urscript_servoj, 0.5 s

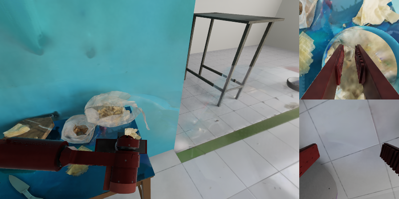R joints 117 -77 -88 -77 18 51 -7, 374 -379 -426, 23 3 -97, 1 -100 -3, 92. L joints -36 83 9 -95 -51 98 -94, 689 131 64, 54 27 -80, 15 -96 -23, 15. Base. Camera 322 0 567, 82 0 -57, 0 -100 -1
servoj([2.0448, -1.3510, -1.5380, -1.3369, 0.3135, 0.8948, -0.1298]) # right
rq_move(0) # right
servoj([-0.6209, 1.4542, 0.1535, -1.6622, -0.8980, 1.7092, -1.6405]) # left
rq_move(212) # left
set_base([0.000, 0.000, 0.0000])

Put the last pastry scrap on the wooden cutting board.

servoj([-0.6159, 1.4485, 0.1594, -1.6622, -0.8915, 1.6991, -1.6374]) # left
set_base([0.000, 0.000, 0.0001])
